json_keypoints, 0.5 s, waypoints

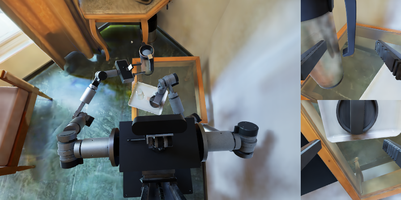R 321 -51 162, 0 -1 -100, 89 -46 0, 79. L 550 67 230, 32 -87 -38, -94 -34 -1, 63. Camera -26 19 1281, 30 0 -95, -5 -100 -2
{"right": {"points": [321.0, -50.0, 282.2, 277.1, -27.9, 162.0, 365.3, -73.7, 162.4]}, "left": {"points": [511.8, 171.3, 274.7, 511.1, 52.6, 229.2, 589.5, 81.3, 229.9]}}

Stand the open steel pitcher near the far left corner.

{"done": true}
